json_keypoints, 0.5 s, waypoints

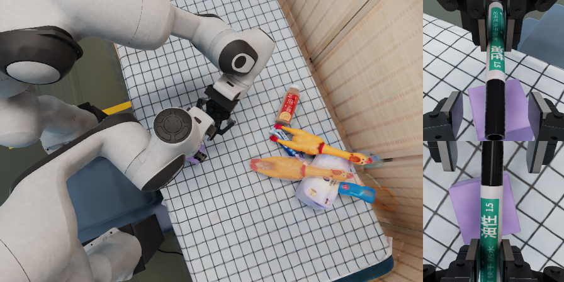R 366 -19 181, 0 -1 -100, 51 -86 1, 14. L 432 20 171, -70 -42 -57, -51 86 0, 46. Camera 389 -134 936, 7 15 -99, 93 -38 1
{"right": {"points": [366.2, -18.1, 301.1, 357.8, -4.3, 181.0, 375.1, -33.7, 181.3]}, "left": {"points": [516.9, 69.7, 240.0, 415.6, 48.1, 170.9, 449.3, -9.0, 171.2]}}

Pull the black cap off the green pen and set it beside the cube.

{"right": {"points": [365.9, -18.0, 300.8, 361.1, -10.3, 180.7, 371.3, -27.5, 180.9]}, "left": {"points": [519.2, 69.7, 237.9, 429.1, 28.2, 169.7, 439.2, 11.0, 169.7]}}
